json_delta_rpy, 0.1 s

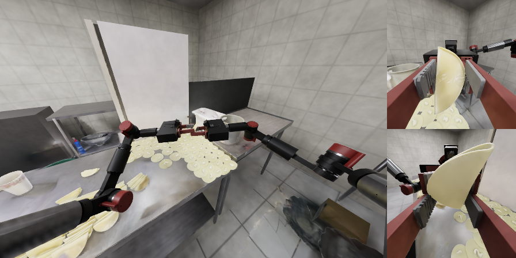R 571 2 296, 0 99 -12, 100 0 0, 39. L 571 10 316, 0 -99 12, -100 0 0, 39. Base. Camera 100 2 583, 87 0 -50, 0 -100 0

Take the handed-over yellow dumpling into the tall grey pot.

{"right": {"grip": 0.54}}
